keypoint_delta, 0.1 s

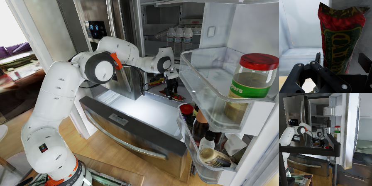R 175 589 772, 15 98 -11, 61 -1 79, 80. Camera 862, -6 57 82, 99 11 0

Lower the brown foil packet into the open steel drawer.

R497497499501501505495501499
